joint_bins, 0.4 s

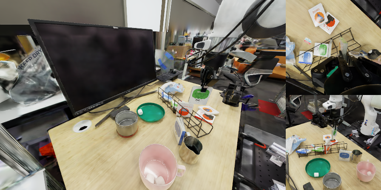R joints 9 -16 -9 -146 -3 132 -35, 434 0 229, 1 -1 -100, -57 82 -2, 13. Camera 356 515 444, 58 -63 -51, -73 -68 1

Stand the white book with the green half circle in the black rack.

128 130 128 129 128 129 128 0
